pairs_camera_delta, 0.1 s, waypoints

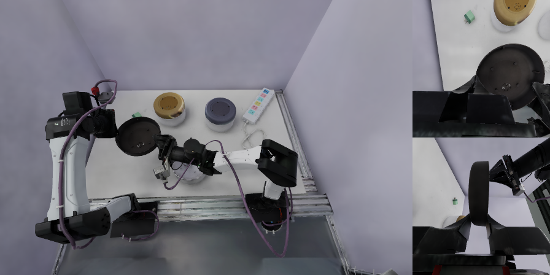R -204 13 701, -97 -20 13, 0 -53 -85, 35. L -356 -23 687, 0 -14 99, 100 0 0, 2. Camera 857, 2 -51 -86

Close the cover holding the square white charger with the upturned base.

R: position x=+0 y=+0 z=+0 rotation rx=+0.1 ry=-0.3 rz=+0.2 grip=-35 | L: position x=+0 y=+1 z=+0 rotation rx=-0.3 ry=+0.1 rz=+0.4 grip=+13
